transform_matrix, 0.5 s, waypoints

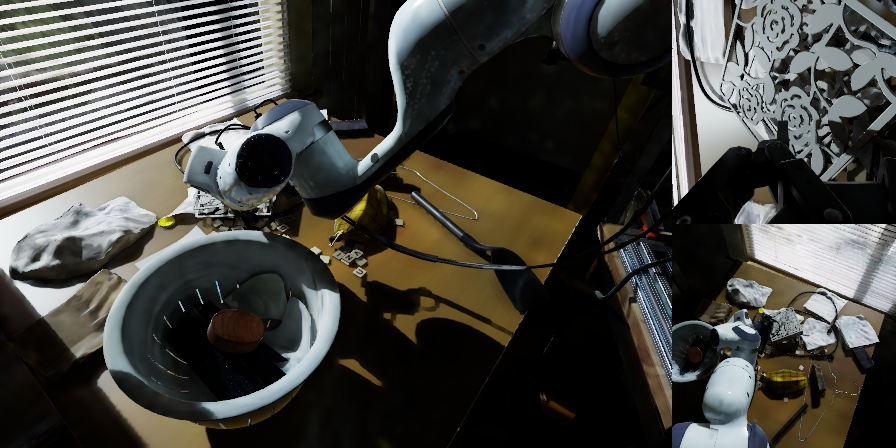R 839 -124 46, 51 -55 -66, -57 36 -74, 52. Camera 479 465 545, 17 -74 -65, -97 -24 2
matrix: -0.639 -0.574 0.512 0.839 -0.758 0.356 -0.547 -0.124 0.132 -0.738 -0.662 0.046; gripper: 0.052

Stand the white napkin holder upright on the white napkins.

matrix: -0.636 -0.578 0.511 0.841 -0.759 0.351 -0.548 -0.126 0.137 -0.737 -0.662 0.045; gripper: 0.051
